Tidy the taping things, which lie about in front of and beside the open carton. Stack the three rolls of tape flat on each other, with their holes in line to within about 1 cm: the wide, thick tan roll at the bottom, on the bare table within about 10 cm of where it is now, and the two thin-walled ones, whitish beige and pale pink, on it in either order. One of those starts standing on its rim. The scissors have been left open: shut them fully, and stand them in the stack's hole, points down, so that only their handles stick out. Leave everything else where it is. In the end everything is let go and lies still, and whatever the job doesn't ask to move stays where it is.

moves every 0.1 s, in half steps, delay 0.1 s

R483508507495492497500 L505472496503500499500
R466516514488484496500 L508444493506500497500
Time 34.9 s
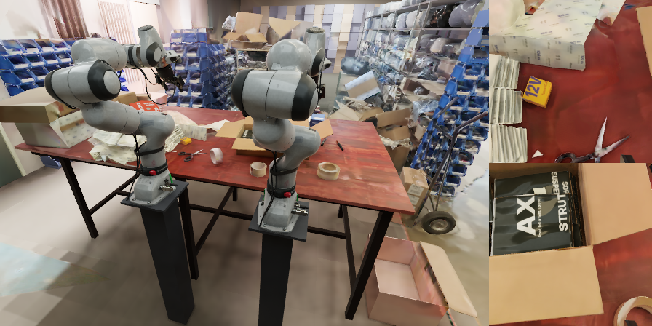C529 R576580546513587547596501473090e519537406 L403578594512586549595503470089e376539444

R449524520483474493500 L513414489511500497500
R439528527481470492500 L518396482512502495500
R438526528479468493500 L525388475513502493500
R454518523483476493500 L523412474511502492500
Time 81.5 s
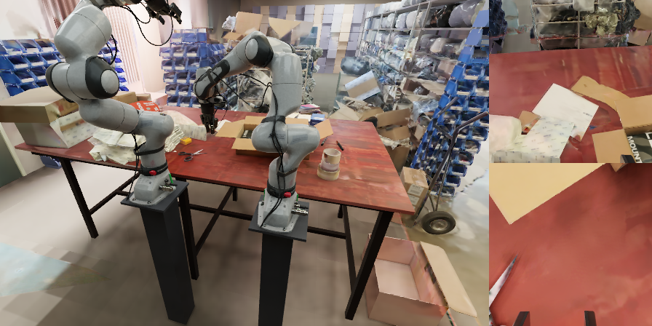C529 R448634584504600504571500430043e525522504 L415496583525561575595500468089e375536446

R431526527504514493500
R431530529504514493500
R429532533505514491500
R422534533507516490500
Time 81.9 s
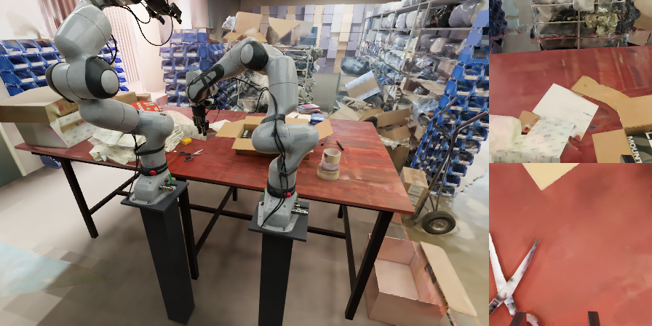C529 R437637585505600504568500426045e520527510 L415496583525561575595500468089e375536446

R434528531506514492500
R431536532505514494505
R432540534506516492505
R427546536506516492500
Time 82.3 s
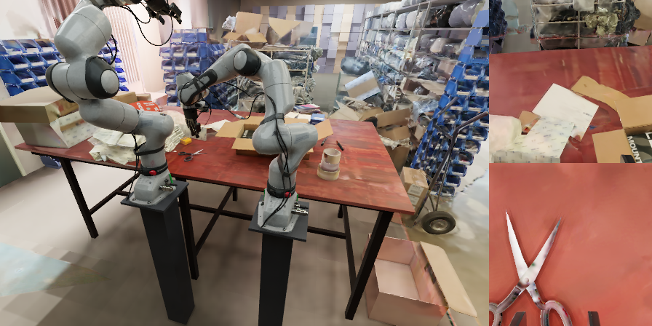C529 R425642586508599506563499423047e511535516 L415496583525561575595500468089e375536446

R438540533506514492500
R448556529505512494500
R464564531505512494500
R475566530505510494500
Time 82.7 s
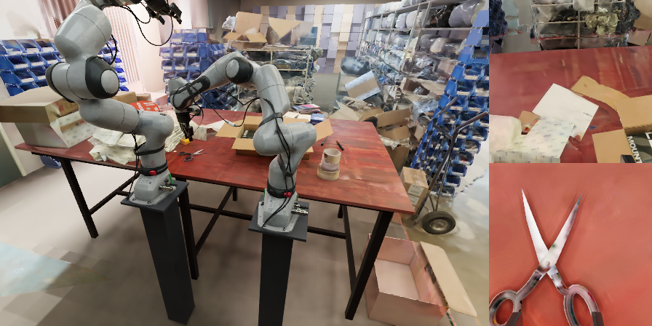C529 R415648588510599507560499420050e504544519 L415496583525561575595500468089e375536446

R481562528505510494500
R486548527505508496500
R491540525506506497500
R497532523506506497500
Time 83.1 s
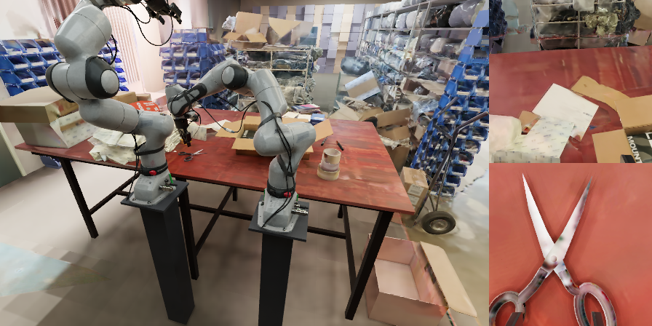C529 R412656588512599506558498419050e499550521 L415496583525561575595500468089e375536446

R501528523506506497500
R500526522505506498500
R500526522505504498500
R500526522507504499500e489518503
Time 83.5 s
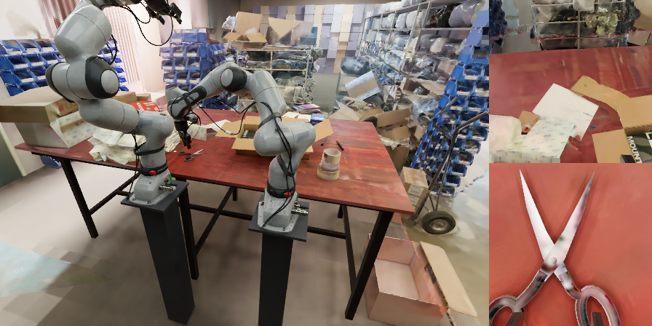C529 R412660589513599506558498418050e498552522 L415496583525561575595500468089e375536446

R499528520507504499500e489518503
R500526518507504499500
R498520512504504500500
R499514511503506499500
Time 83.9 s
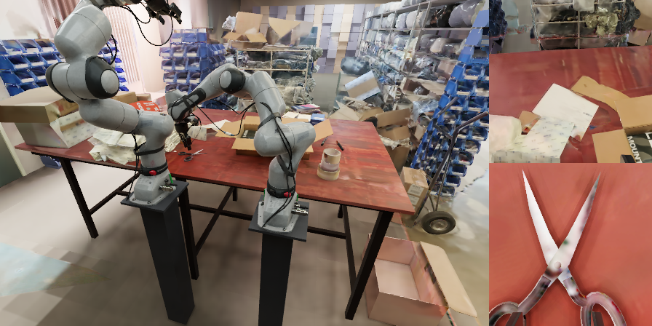C529 R412663590513599508558499418050e497554522 L415496583525561575595500468089e375536446

R501510512503506499500
R500508513503506499500
R500508513503506499500
R500508513503506499500
R501508512
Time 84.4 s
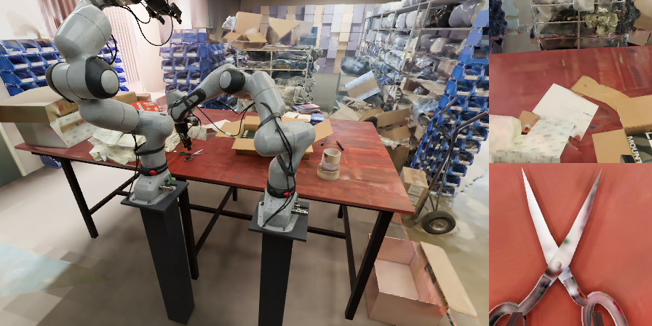C529 R412663590513599508557499418050e497554522 L415496583525561575595500468089e375536446

R502506510
R502504505
R501500503
hold
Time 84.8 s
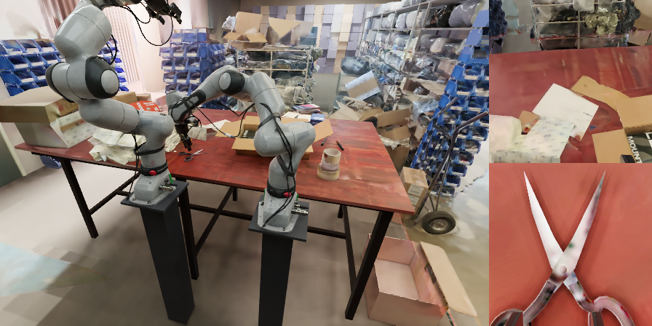C529 R412664592513599508556500417050e496555523 L415496583525561575595500468089e375536446

R501496498
R500496496
R500496496
R502498496
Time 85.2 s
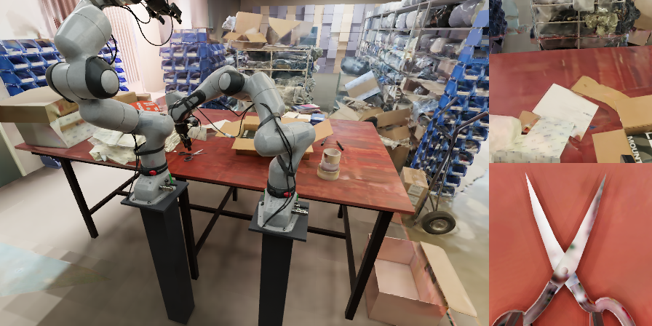C529 R412664592514599509556500417050e496556523 L415496583525561575595500468089e375536446

hold
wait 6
R506502501
R509506505
R511508506
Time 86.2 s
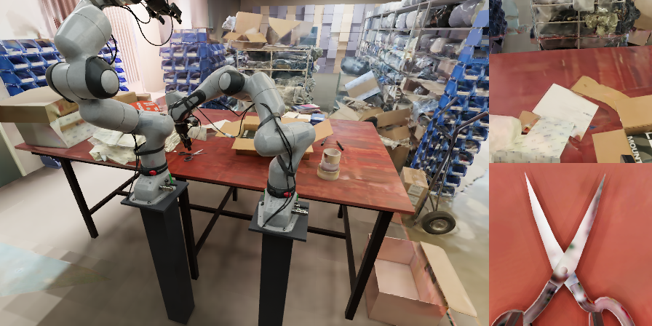C529 R412664592514599509556499417050e496556523 L415496583525561575595500468089e375536446

R512512507
R512514507
R511516506
R511518506
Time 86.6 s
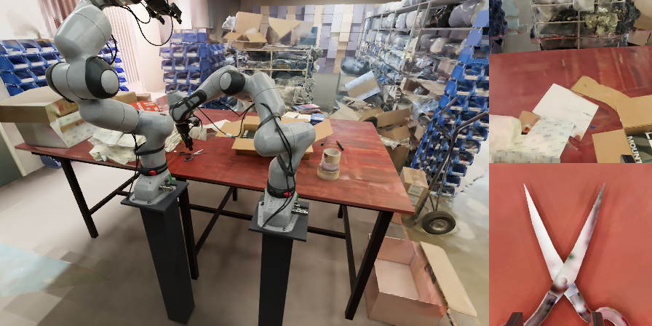C529 R414665593514599508555499416050e497556524 L415496583525561575595500468089e375536446

R510518507
R509518509
R508520511
R508520511
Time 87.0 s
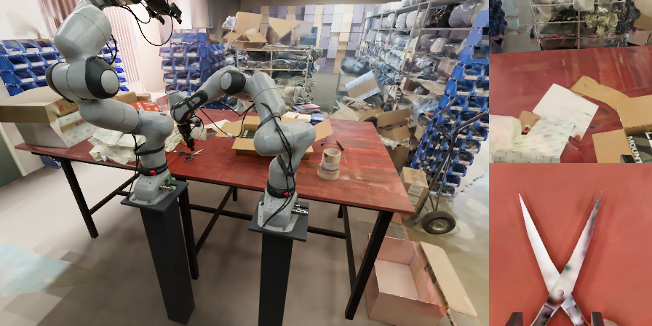C529 R416666594515599508554498416050e498556524 L415496583525561575595500468089e375536446

R506520510
R506522510
R505522512
R505522512
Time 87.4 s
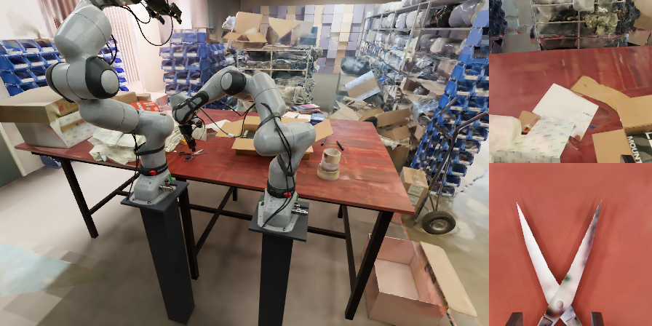C529 R418667595515599508554498416050e499556525 L415496583525561575595500468089e375536446

R505524512500496504500
R503526511
R504524509
R501526507
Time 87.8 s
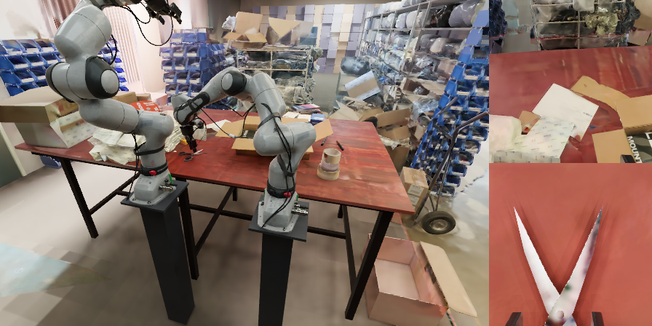C529 R419669596515599507553498415050e499557526 L415496583525561575595500468089e375536446

R499528506501494503500
R497526505502494501500
R497526505504494502500
R496524507
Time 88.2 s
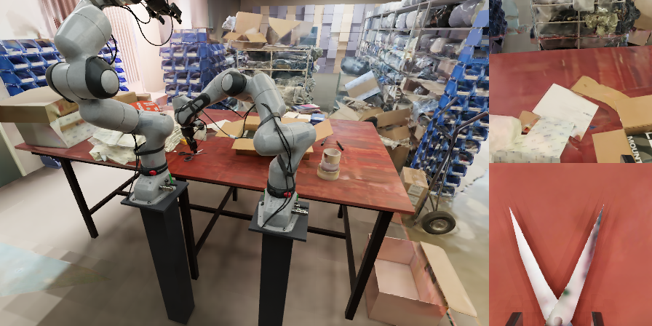C529 R419671596515599507553498415050e499558526 L415496583525561575595500468089e375536446

R496524507
R497524505
R497524505
R497524505
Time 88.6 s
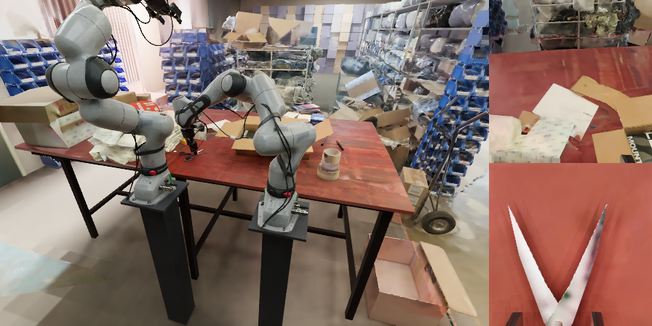C529 R419674596514599508554499416050e499559527 L415496583525561575595500468089e375536446

R496524507
R496524507
R496524507
R495522506
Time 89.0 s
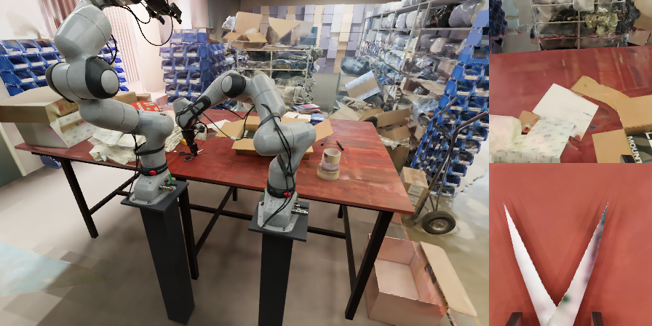C529 R419675596514599507554499416050e499560527 L415496583525561575595500468089e375536446

R495524506
R495528506
R495532506
R500500500500500500500
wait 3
R500496500
R500492500
R500492500
R500492500
R500494500500500500460
R501494498500500500460
R499496497500500500460
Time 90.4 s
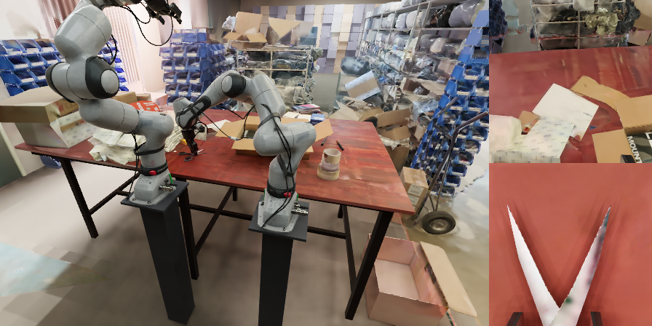C529 R420675597514599508554499416041e499559527 L415496583525561575595500468089e375536446

R498498495498500499473
R498500495497500501486
R499500497500498500487
R500498500500498500487
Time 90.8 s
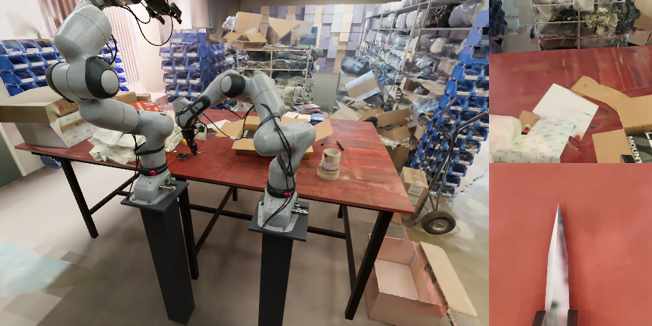C529 R419675596514599508554499416018e498559526 L415496583525561575595500468089e375536446

hold
hold
hold
hold
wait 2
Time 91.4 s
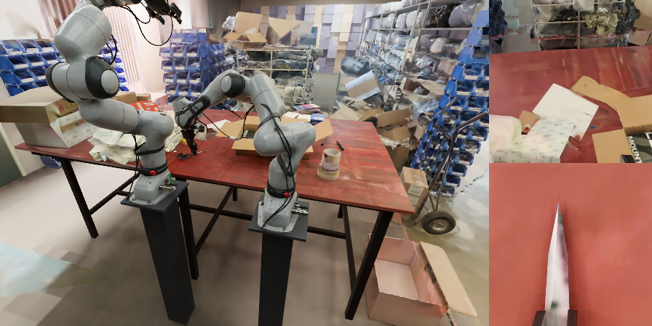C529 R419675596514599508554499416018e498559526 L415496583525561575595500468089e375536446

hold
hold
R501502498499500502540
R501502498499500502540
R501502498500500500540
